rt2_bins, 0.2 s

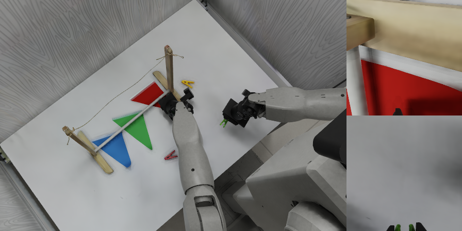R 324 -96 102, 17 19 -97, -94 -28 -22, 15. L 546 50 22, 51 1 -86, -86 0 -51, 0. Camera 231 261 1376, 18 -15 -97, -63 -78 0

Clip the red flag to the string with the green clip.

0 124 122 149 128 111 128 223 128 128 119 128 128 128 255
